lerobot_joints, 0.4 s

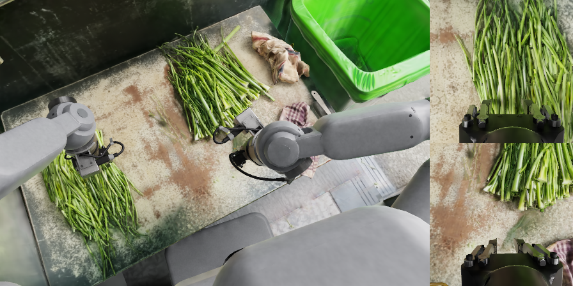R joints -130 -34 94 137 152 -27 63, 347 -117 104, 30 12 -95, 37 -93 0, 29. L joints 113 59 -54 -101 2 -32 45, 443 280 46, -2 17 -99, -13 98 17, 50. Camera 122 24 914, 32 -11 -94, -32 -95 0
{"right_j1.pos": -129.9, "right_j2.pos": -33.6, "right_j3.pos": 93.9, "right_j4.pos": 136.6, "right_j5.pos": 151.9, "right_j6.pos": -26.6, "right_j7.pos": 62.8, "right_grip.pos": 33, "left_j1.pos": 112.7, "left_j2.pos": 58.9, "left_j3.pos": -54.0, "left_j4.pos": -100.6, "left_j5.pos": 1.8, "left_j6.pos": -31.8, "left_j7.pos": 45.4, "left_grip.pos": 57}

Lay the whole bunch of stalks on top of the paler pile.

{"right_j1.pos": -129.9, "right_j2.pos": -33.6, "right_j3.pos": 93.9, "right_j4.pos": 136.6, "right_j5.pos": 151.9, "right_j6.pos": -26.6, "right_j7.pos": 62.8, "right_grip.pos": 34, "left_j1.pos": 109.6, "left_j2.pos": 59.2, "left_j3.pos": -54.2, "left_j4.pos": -101.5, "left_j5.pos": -1.0, "left_j6.pos": -33.2, "left_j7.pos": 47.3, "left_grip.pos": 59}
